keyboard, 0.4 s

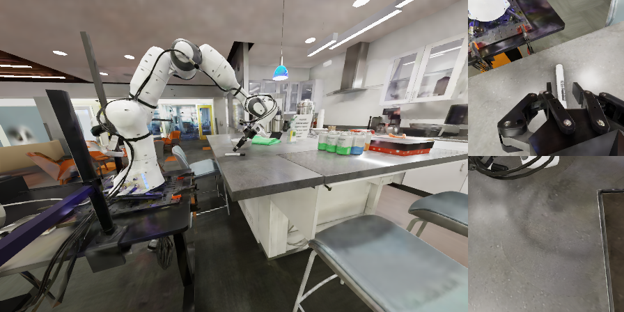R 2 184 829, -67 74 6, 14 4 99, 42. Camera 229, -1 27 96, 100 4 0

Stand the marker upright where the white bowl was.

> a1 f2 s2 j1 x1
